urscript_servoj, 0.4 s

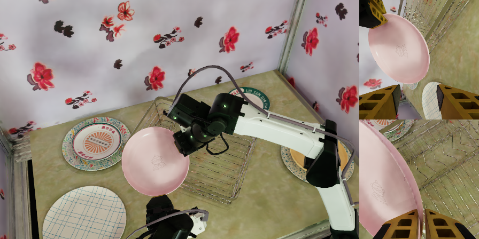R joints 50 119 125 -69 15 32, 348 47 225, 47 17 -87, 27 -96 -5, 5. L joints -64 34 35 -37 -37 53, 186 161 211, 83 -29 -48, -52 -7 -85, 42. Camera -196 262 964, 64 -24 -73, -35 -94 0
servoj([0.8726, 2.0834, 2.1773, -1.1997, 0.2540, 0.5623]) # right
rq_move(242) # right
servoj([-1.1121, 0.5953, 0.6098, -0.6393, -0.6399, 0.9209]) # left
rq_move(141) # left

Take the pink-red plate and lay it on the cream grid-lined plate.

servoj([0.8872, 2.0630, 2.1254, -1.1341, 0.1479, 0.6315]) # right
rq_move(255) # right
servoj([-1.0589, 0.5655, 0.5490, -0.6770, -0.6476, 0.8944]) # left
